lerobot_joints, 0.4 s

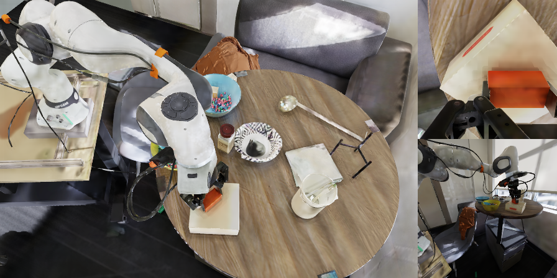R joints -27 37 -22 -65 13 115 4, 597 -530 82, 17 -20 -97, 76 65 0, 60. Camera 584 -793 840, 2 51 -86, 100 -3 0
{"j1.pos": -26.8, "j2.pos": 37.1, "j3.pos": -22.1, "j4.pos": -64.9, "j5.pos": 12.7, "j6.pos": 115.1, "j7.pos": 3.8, "grip.pos": 68}

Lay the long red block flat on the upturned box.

{"j1.pos": -26.8, "j2.pos": 36.4, "j3.pos": -21.8, "j4.pos": -66.2, "j5.pos": 12.8, "j6.pos": 115.9, "j7.pos": 3.6, "grip.pos": 23}
